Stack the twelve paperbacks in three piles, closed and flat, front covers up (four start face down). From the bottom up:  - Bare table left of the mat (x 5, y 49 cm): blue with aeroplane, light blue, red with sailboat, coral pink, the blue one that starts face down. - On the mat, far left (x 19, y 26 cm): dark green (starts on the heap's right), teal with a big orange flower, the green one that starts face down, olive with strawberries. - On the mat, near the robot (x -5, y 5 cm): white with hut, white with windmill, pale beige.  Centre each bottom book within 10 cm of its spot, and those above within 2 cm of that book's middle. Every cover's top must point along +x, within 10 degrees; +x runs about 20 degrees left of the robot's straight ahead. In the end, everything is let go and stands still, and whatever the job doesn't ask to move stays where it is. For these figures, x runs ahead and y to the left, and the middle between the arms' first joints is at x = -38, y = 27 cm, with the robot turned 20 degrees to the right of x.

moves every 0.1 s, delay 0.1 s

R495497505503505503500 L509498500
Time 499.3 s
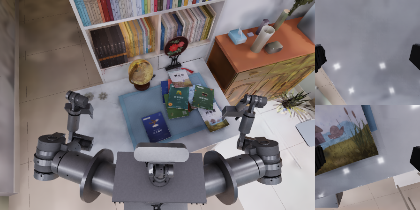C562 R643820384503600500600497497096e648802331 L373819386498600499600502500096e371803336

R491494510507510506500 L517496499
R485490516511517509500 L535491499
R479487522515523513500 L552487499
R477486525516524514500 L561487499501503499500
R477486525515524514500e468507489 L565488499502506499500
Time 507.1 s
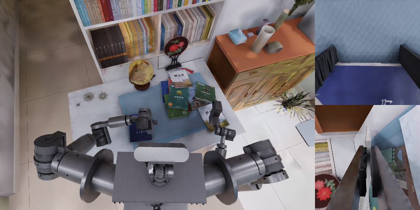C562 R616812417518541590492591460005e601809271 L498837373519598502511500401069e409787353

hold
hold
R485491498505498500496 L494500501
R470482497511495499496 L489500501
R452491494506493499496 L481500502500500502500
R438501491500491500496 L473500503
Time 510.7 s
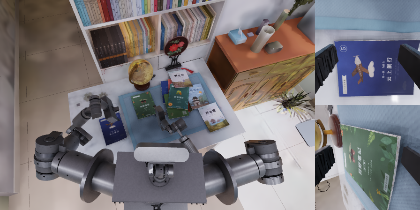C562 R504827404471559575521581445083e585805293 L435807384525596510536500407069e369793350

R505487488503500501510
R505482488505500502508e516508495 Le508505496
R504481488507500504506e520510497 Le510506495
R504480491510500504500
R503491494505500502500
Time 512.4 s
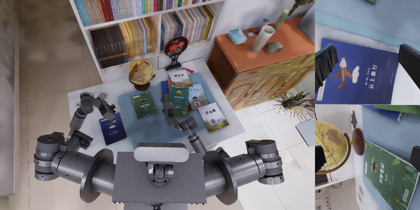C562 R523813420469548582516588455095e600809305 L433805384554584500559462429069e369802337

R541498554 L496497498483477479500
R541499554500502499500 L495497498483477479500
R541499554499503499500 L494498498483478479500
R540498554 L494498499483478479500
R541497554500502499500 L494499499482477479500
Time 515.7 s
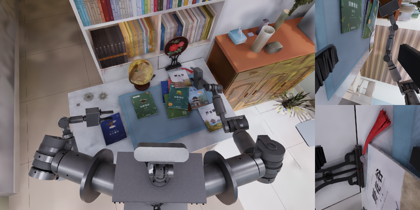C562 R581826497477552582515586451095e624787356 L427802383592529528524405519069e382816295

R490500497
R489500496
R491500496
R492501497
R498493496
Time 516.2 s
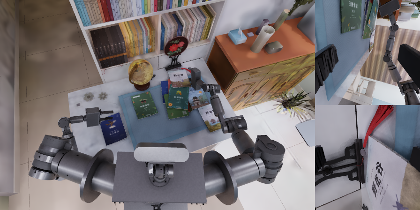C562 R576825495476552582515586451095e623788355 L427802383592529528524405519069e382816295

R504484495
R507476490
R509470485500502500500
R506480466500506500500e495522472
R501491448500509501500e488531457
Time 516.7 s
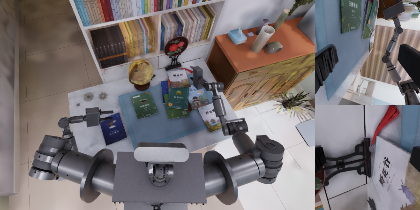C562 R580813486480552583513586450095e623793348 L427802383592529528524405519069e382816295

R497498439499510501500
R497498437500510500500
R496498436500510500500
R496500435500510501500
R496499439500510501500
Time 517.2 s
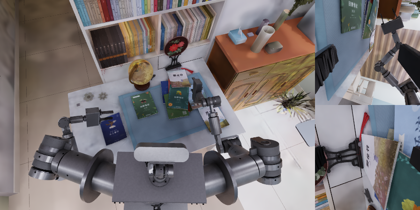C562 R578811448499552586501586448095e612807321 L427802383592529528524405519069e382816295

R496501442499509500500e472509448
R496499460500506500500e478505462
R496501475499504501500
R498501489
R499501498
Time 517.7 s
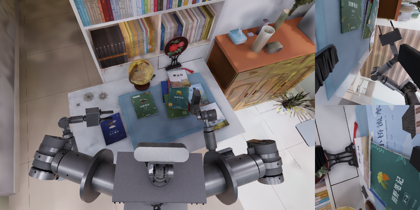C562 R577811433507552585496585448095e605810305 L427802383592529528524405519069e382816295

hold
hold
R500505499
R499509499
R499514500
R499518500
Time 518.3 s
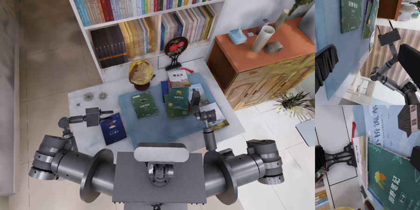C562 R577814433507552585496585448095e605811304 L427802383592529528524405519069e382816295

R499515499
R499511499
R499506500
hold
R496500500
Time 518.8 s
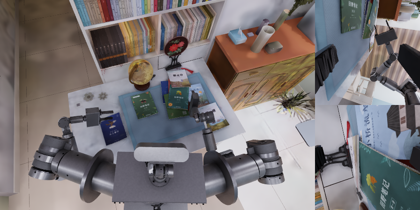C562 R576819433507552585496585448095e605811302 L427802383592529528524405519069e382816295

R492500501
R489500502
R487500502
R487499501
R487499501
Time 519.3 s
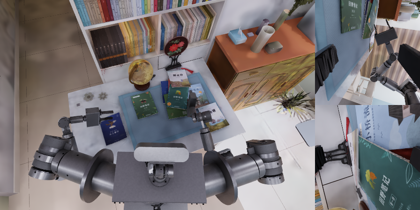C562 R570820433507552585496585448095e602810303 L427802383592529528524405519069e382816295

R488500502
R490500501
R495489496
R498479492501500500500
R475483490503500499500
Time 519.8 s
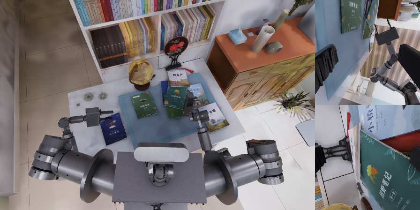C562 R565814431507551586496586449095e594807303 L427802383592529528524405519069e382816295

R451491489503500497500
R442493488503500497500
R440492488503501497500
R440493488503501497500
R440492489504500497500e475484515
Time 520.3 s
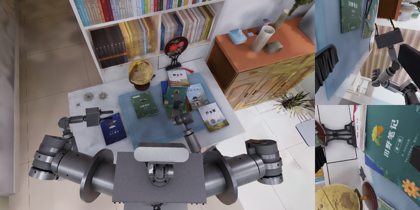C562 R537811426512546588500589454095e580801302 L427802383592529528524405519069e382816295

R443492489504500497500e479484521
R448491492504500497500
R462493494
R477495496501500499500
R490498498e499496513
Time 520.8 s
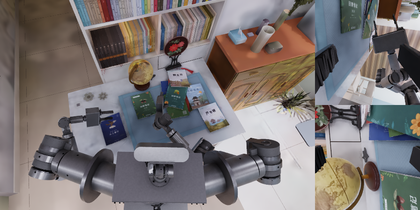C562 R514809422515541590504591458095e570793308 L427802383592529528524405519069e382816295

R497499500e504501512
R500499502
hold
hold
R503505499
R506511497
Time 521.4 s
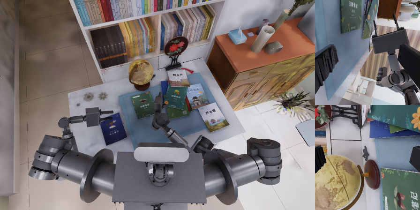C562 R514809422514541590504591458095e571793310 L427802383592529528524405519069e382816295

R511522493
R515530491e521516500
R512524493e519512504
R508515497
R504508498
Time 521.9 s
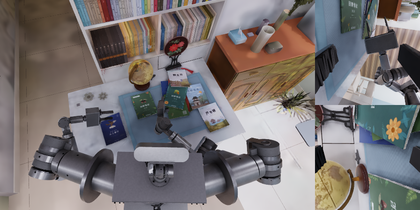C562 R519821419514541590504591458095e577798310 L427802383592529528524405519069e382816295

R501502499
hold
hold
R501506505
R502512510
R502508510
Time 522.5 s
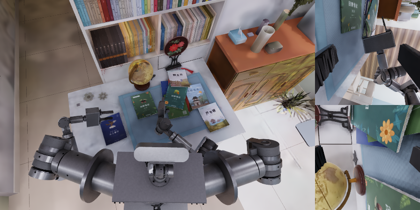C562 R520824420514541590504591458095e578799310 L427802383592529528524405519069e382816295

R501503509
R501501509
R501500508
R501500509
R501500510e503498513
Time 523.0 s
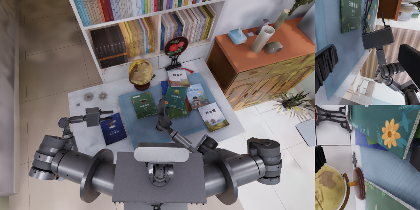C562 R520825425514541590504591458095e579798314 L427802383592529528524405519069e382816295

R501498504500500500484e503499509
R501496499501500500484
R500495497500500500479
R500491498500500500483
R501489499500500500479
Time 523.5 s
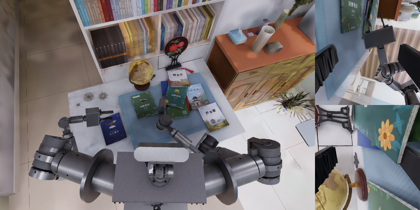C562 R521822426514541590504591458066e579798316 L427802383592529528524405519068e382816295

R501488499500500500482
R501488500500500500478
R501488501500500500482
R501488502500500499478e503499509
R501489503500500499482e503498511
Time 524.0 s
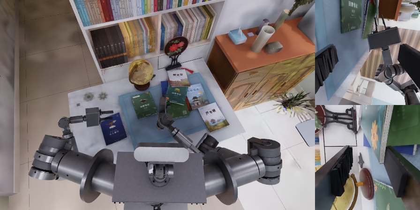C562 R521816425515541590504591458022e579797316 L427802383592529528524405519068e382816295

R501489505501500500478
R501491504500500500482
R500495502
R500497500
R499498493
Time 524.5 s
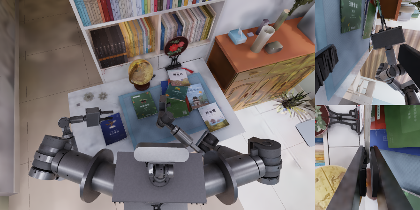C562 R522812426515541590504591458004e580797318 L427802383592529528524405519068e382816295

R498498486e505504499
R498498478e506506495
R498498474
R497494476
R497489479
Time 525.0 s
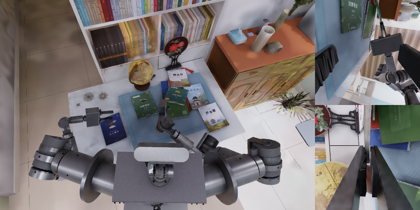C562 R521809414515541590504591458004e581799315 L427802383592529528524405519068e382816295

R498487487
R499485494e502499508
R500491498e503499509
R500497502
R500500500
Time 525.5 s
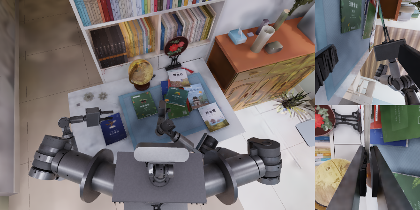C562 R520805412515541590504591458004e581799314 L427802383592529528524405519068e382816295

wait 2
R493511498505499501496
R485523495510498503496
R465516486505489502496
R446504479501479500496
R442500477500477500496
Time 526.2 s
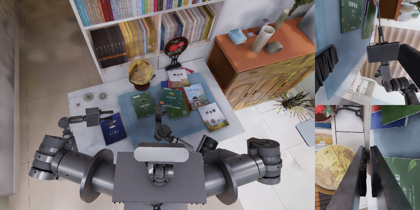C562 R501811405493533594509594468004e582801313 L427802383592529528524405519068e382816295

R442501477500478500496
R442500478500478500496
R442500478500477499496
R458507484497484498496
R475515491494492497496
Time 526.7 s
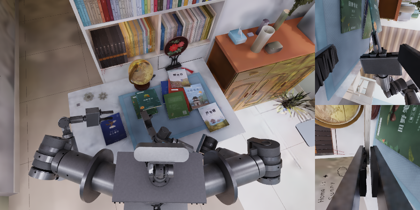C562 R473814395460537584523593470004e583800314 L427802383592529528524405519068e382816295

R488515496497496499496
R498513499e503500504
R500510499498500498514e499498506
R499504500496500497514
R499506500495501497517
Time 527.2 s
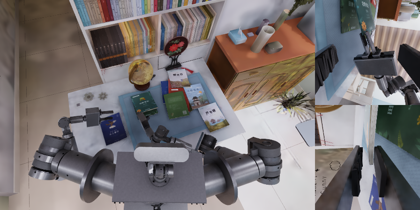C562 R471819394459543580526590465022e581799316 L427802383592529528524405519068e382816295

R499509499495501497513
R499510499495500498516
R499512500495500497513
R498512502495501497516
R497510503495501497513e493492511
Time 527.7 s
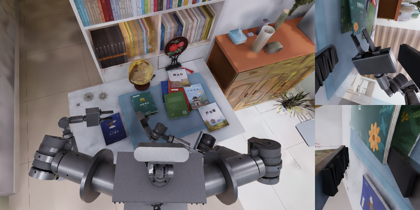C562 R470826394463554576531584456055e578796318 L427802383592529528524405519068e382816295

R498507504493500500516e499494514
R499503506491500505514
R502500501495500503509
R504497495499500500506
R505496491500500500509
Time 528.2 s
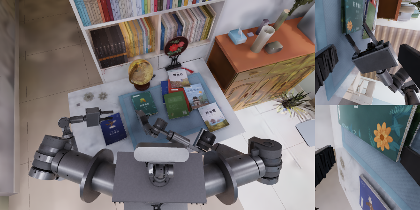C562 R470827394461559571528581448075e578795321 L427802383592529528524405519068e382816295

R506494490500500500508
R506488489502500501510e509505501
R506481489505500503509e511507500
R506479491508500505506
R505481491509500505504
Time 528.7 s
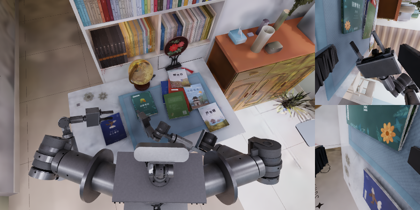C562 R474818389459551575524586455094e582798320 L427802383592529528524405519068e382816295

R503491494505500503500
R501499498
hold
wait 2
R507500501
R514499502500502500500
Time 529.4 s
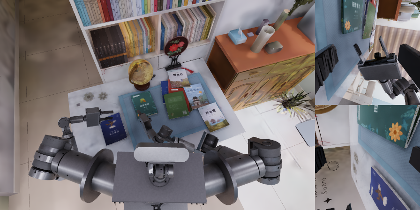C562 R476815387458547578522588459095e589802317 L427802383592529528524405519068e382816295

R531498505501504500500
R545497507502505501500
R553498508502506500500
R558498508502506500500
R559497509503506501500e540516487
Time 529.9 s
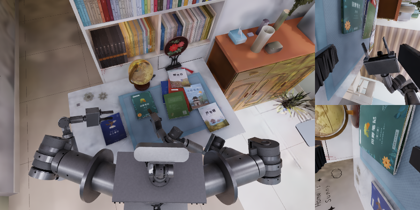C562 R503813391466543584516590460095e604808315 L427802383592529528524405519068e382816295

R559497509502507501500e539514484
R559499508501507501500
R559498509502506500500
R559497509503506500500
R559497509503507501500e539506483
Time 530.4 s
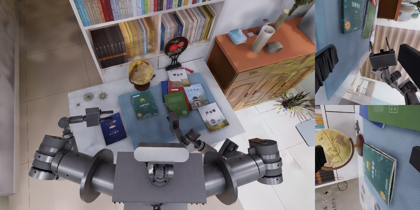C562 R532811395475539589511592462095e623813310 L427802383592529528524405519068e382816295

R555498508502506501500e534504481
R550498507501505500500
R535498505501504500500
R521499503
R510500501
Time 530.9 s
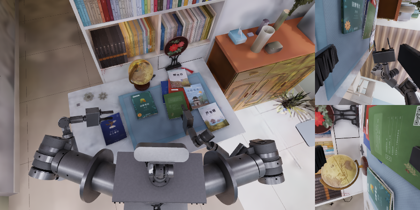C562 R555810398482536591507593464095e638814304 L427802383592529528524405519068e382816295

R502500500e497501492
Re495502493
hold
hold
hold
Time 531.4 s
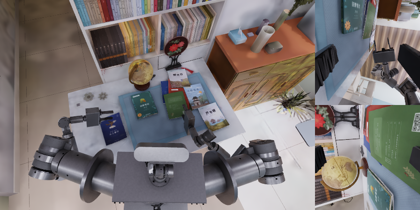C562 R556810398482536591507593464095e642814301 L427802383592529528524405519068e382816295

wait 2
R505507500
R509514500
R516525499
R522534498e525499477
R519528498e517499478
R513520497
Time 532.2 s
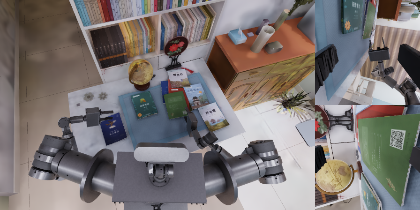C562 R563822397482536591507593464095e648814296 L427802383592529528524405519068e382816295

R506509499
R502502500
hold
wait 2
R500502501
R499504502
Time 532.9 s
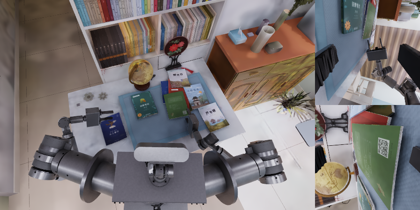C562 R565825397482537591507593464095e650814293 L427802383592529528524405519068e382816295

R499504502
R500502501e495501494
R500502501e495501492
R500503500
hold
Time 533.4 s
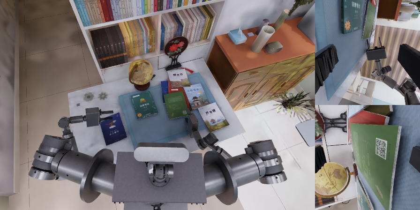C562 R565826398482536591507593464095e649814292 L427802383592529528524405519068e382816295

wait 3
R500498500
R500496501500501500500
R499498504
R498501507
R498501508
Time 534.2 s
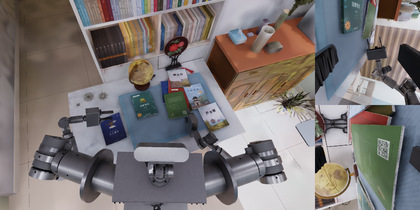C562 R564826400483536591506593464095e648814293 L427802383592529528524405519068e382816295

R498500508e493501498
R498500510e492501499
R498501511
R499498506500500500485
R500497500500500500485
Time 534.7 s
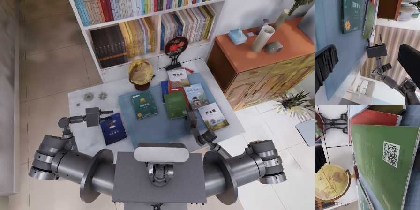C562 R563826404483536591506593464083e646814294 L427802383592529528524405519068e382816295

R500493498500500500479
R501489498500500500482
R500487500501500500479
R500486501501500499482e493501496
R500486502500500499478e491501497
